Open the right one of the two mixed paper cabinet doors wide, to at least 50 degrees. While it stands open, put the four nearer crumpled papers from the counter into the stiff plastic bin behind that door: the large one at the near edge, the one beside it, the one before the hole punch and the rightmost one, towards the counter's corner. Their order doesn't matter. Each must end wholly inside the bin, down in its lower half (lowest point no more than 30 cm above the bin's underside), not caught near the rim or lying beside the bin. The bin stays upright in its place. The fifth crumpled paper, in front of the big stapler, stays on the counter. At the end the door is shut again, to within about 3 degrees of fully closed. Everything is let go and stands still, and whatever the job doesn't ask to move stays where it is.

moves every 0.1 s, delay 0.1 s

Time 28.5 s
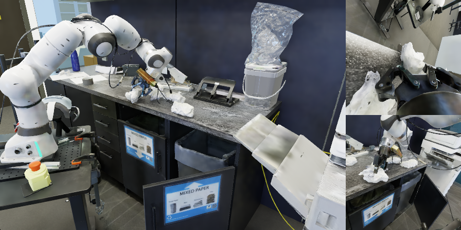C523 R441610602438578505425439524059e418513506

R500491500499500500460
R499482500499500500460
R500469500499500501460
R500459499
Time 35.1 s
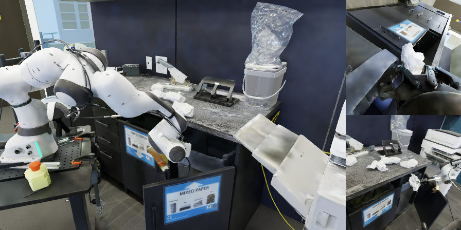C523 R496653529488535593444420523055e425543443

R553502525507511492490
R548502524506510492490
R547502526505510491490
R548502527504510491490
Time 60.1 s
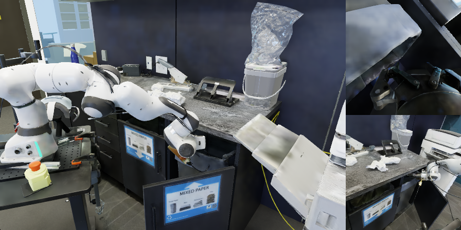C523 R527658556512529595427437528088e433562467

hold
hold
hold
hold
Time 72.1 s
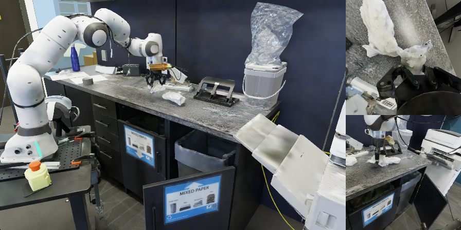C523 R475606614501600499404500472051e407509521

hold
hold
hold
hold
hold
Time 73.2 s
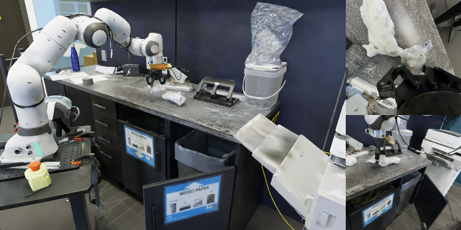C523 R475606613498600501404498472051e407507518

R499482456508504504490
R496483450509505503490
R494487446509506503490
R492491456507504501490
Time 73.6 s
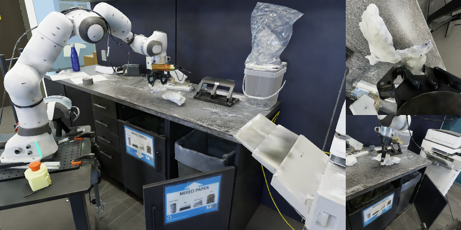C523 R477601603491599511403494477051e408501509

R492496455506505501490
R492500454507505501490
R494503450508506502490
R496502456506505500490
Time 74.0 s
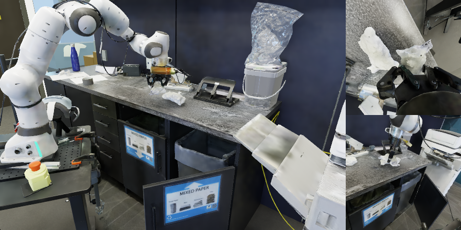C523 R477601591487597520402491480051e406495500

R497504454506505500490
R496505454507506500490
R496506451508507501490
R497505458505506500490
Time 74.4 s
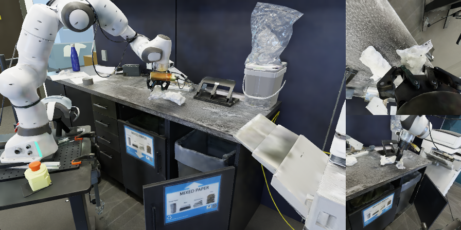C523 R477603581484595527402488484051e404491494

R498506456505506499490
R497507456506506499490
R497509452507507499490
R497507458505506499490
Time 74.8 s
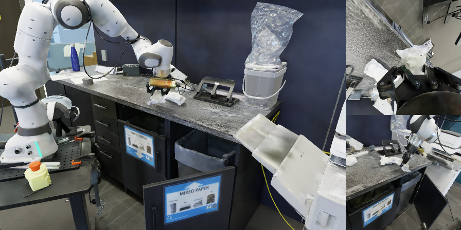C523 R478606570483592536402486488051e403489488

R498510456505507499490
R498511456505507499490
R498514453506508499490
R498511460504507498490
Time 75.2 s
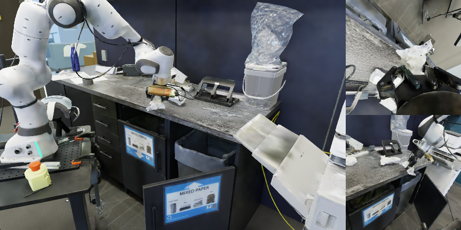C523 R479610559483588544401484493051e402488482

R499515460505508498490
R500518461506508499490
R501522459507509499490
R505529459508509499490
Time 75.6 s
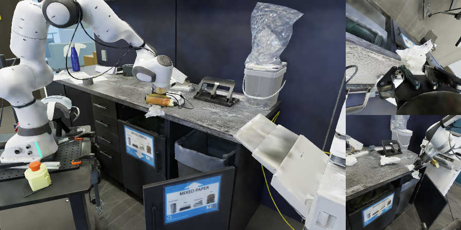C523 R479614548485584552401484499051e402488476

R508534461508510499490
R510536466508510500490
R513540472509510500490
R516542476510511500490
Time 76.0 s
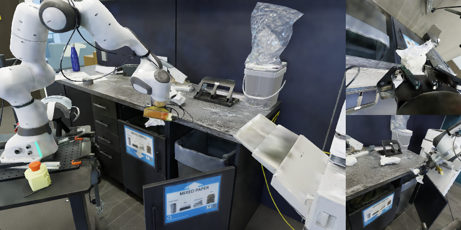C523 R481622537490578561402483506051e406492469

R519543479510511499490
R525544484511511499490
R530544488511512499490
R532544491511512499490
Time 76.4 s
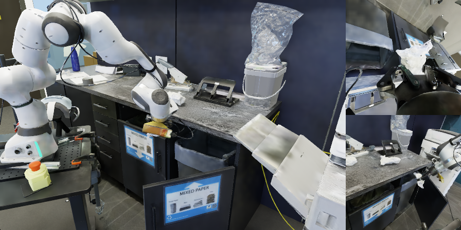C523 R485634530496571570403481514051e413501460

R536543496511513499490
R539543500511514499490
R541541502511514499490
R544535507512514498490
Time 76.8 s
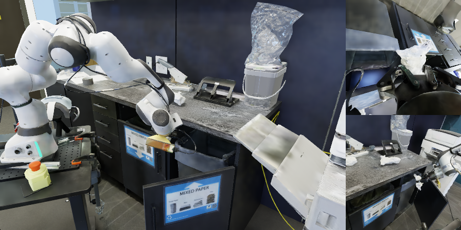C523 R494644529505562578405479523051e420515452

R547530510513515498490
R546525511512514498490
R547519514512514499490e514553496
R547516517511513499490
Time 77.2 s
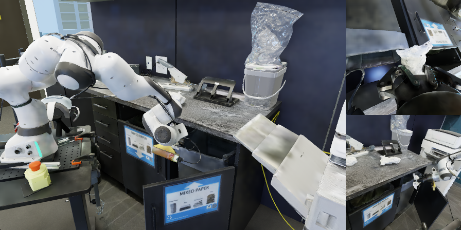C523 R506651532516550585408476532051e425531447

R545513519511512499490
R544511523510511499490
R543511527510511500490
R537511525509509500490
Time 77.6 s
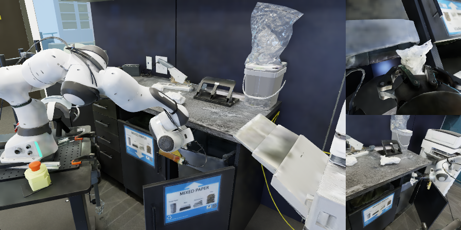C523 R519651538528538588412473540051e427543447

R535513527508509500490
R532514526508508500490
R529515525507507500490
R521515518504505500490
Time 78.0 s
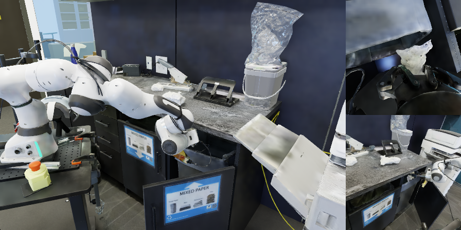C523 R530651545536529589416469544051e429553451

R517516517503504500490
R513515515502504500490
R511514515502503501490e505514523
R509514514502502501490e505511523
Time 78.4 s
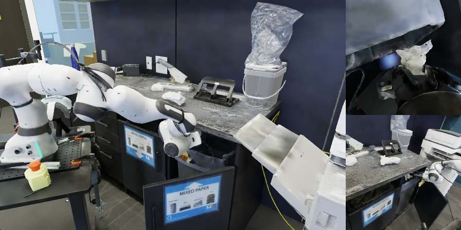C523 R536652549541523588419466547051e431560455

R506514513501501501490
R504515512499501500490
R503515511499500500490
R502515511499500500490
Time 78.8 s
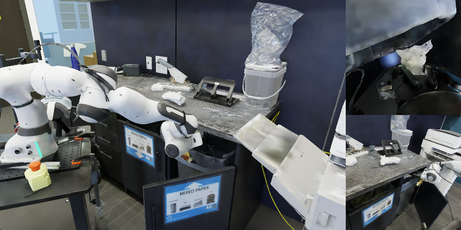C523 R539652552544520588420465548051e431563459

R501515510e504504521
R499514509e504502518
R497514507
R495512506497498501490
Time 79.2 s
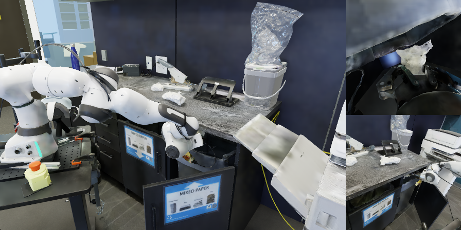C523 R541653553545518587420464549051e432564462

R494511504497498501490
R493512504497498501490
R492513504497498501490
R493511504497498501490
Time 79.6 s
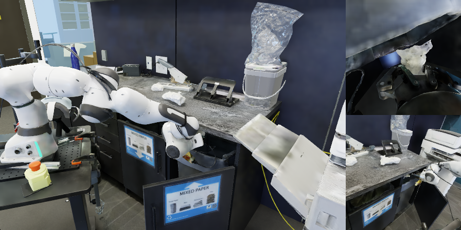C523 R541654554545519587421464549051e432564463

R495506503
R498502502
hold
R500498499
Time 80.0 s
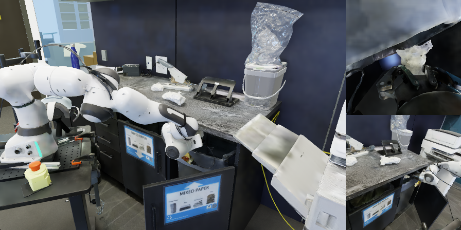C523 R540656555544520587420465549051e432565464

R500498498
R499498499
R499499499
R498499500
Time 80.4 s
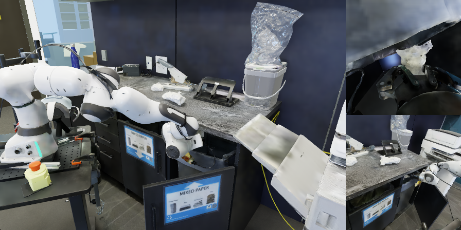C523 R541656555544521587420465549051e432564464

R497500501
R497500501
R497500501
R498500500
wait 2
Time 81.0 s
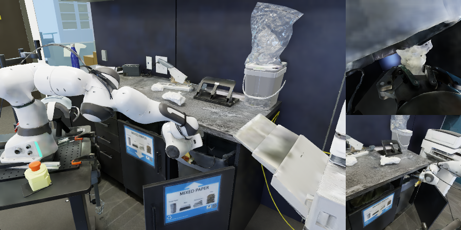C523 R540656555544521587420465549051e432564464

hold
R500500499500500501537
R500500499501500501537
R500500499501500501537
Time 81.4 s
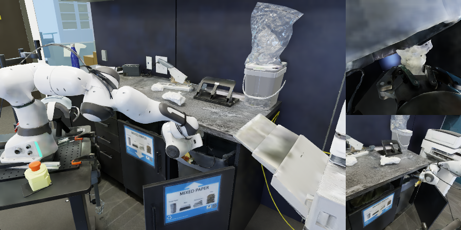C523 R540656555544521587420465549059e432564464

R500500500500500500529
R500500500500500500520
R500500500500500500510
hold
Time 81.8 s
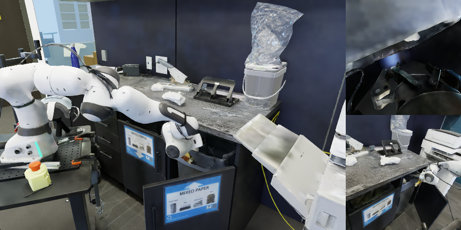C523 R540656555544521587420465549088e432564464

hold
hold
hold
hold
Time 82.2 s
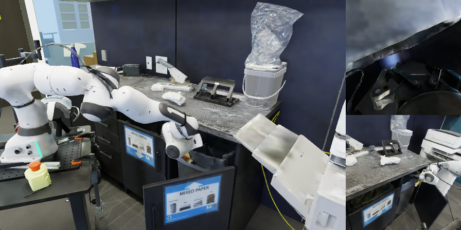C523 R540656555544521587420465549088e432564464

hold
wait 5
R490496490499497498500
R480492479499493496500
R473489470498491494500
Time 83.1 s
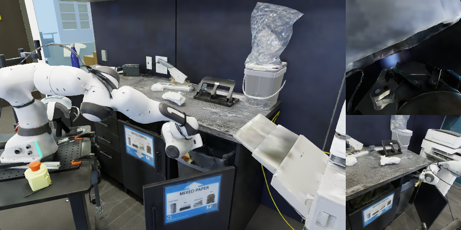C523 R539656554543521588420465548088e432563463

R467485464497489492500
R464483463496488490500
R460481466495487490500
R468485478495489492500e494467481
